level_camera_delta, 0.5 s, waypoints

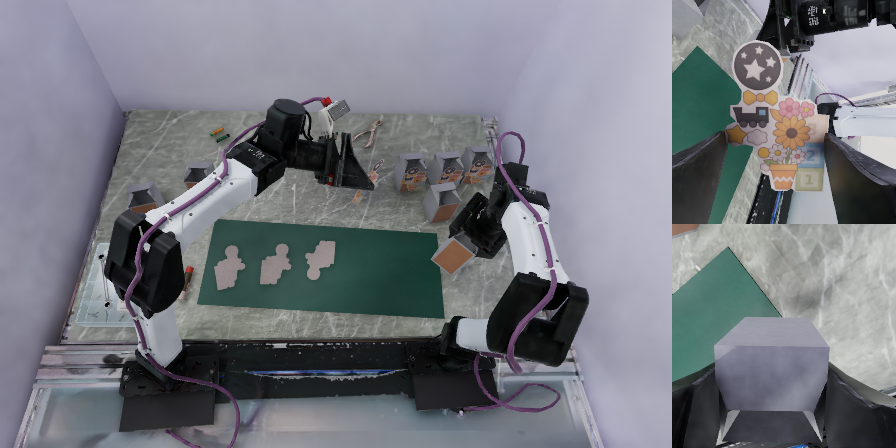R 355 833 426, 5 96 28, 77 14 -62, 63. L 92 667 471, 96 26 8, 26 -76 -60, 73. Camera 952, 5 87 49, 100 -6 0

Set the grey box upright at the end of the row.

R346492482443538573489 L460533444562539577494
